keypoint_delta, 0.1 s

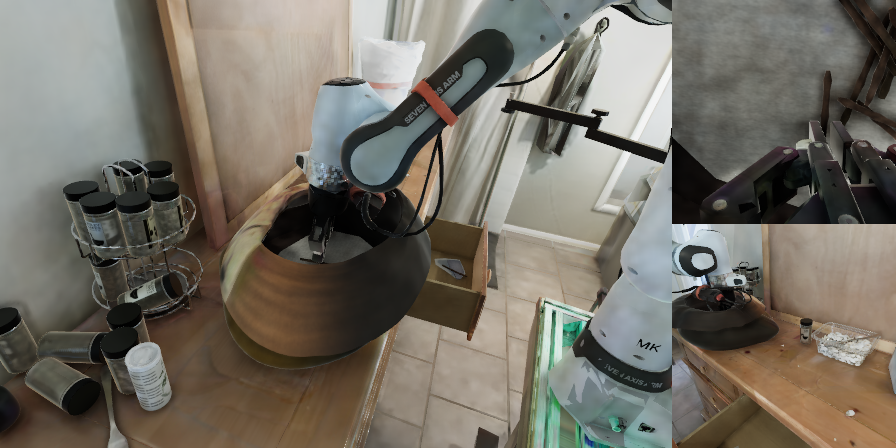R -6 468 627, -7 100 0, -21 -1 -98, 11. Camera 789, 3 53 85, 100 -6 0

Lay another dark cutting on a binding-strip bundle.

R504502499500499507498500499
